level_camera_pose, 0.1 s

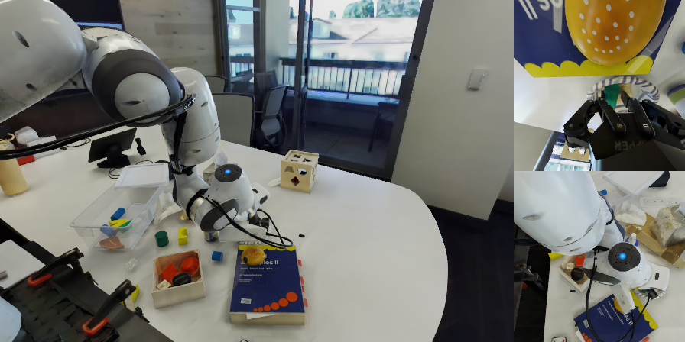R -24 610 743, 16 91 39, -98 11 16, 42. Camera 638, -1 44 90, 100 2 0
R494653436516591539402511516042

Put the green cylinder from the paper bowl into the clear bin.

R494653436516591539402511516002
